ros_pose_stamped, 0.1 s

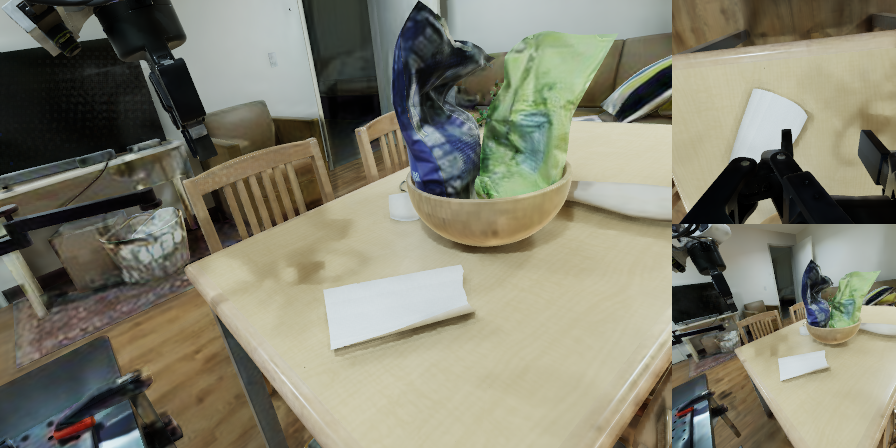R 385 89 295, 9 -12 -99, 19 98 -10, 53. Camera 238 -376 385, 51 75 -43, 76 -62 -17
pose: {position: {x: 0.3853, y: 0.0891, z: 0.2953}, orientation: {x: 0.092, y: 0.993, z: -0.053, w: 0.051}}
gripper: {position: 0.0529}

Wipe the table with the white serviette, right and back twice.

pose: {position: {x: 0.4184, y: 0.0784, z: 0.2611}, orientation: {x: 0.144, y: 0.988, z: -0.042, w: 0.042}}
gripper: {position: 0.0536}
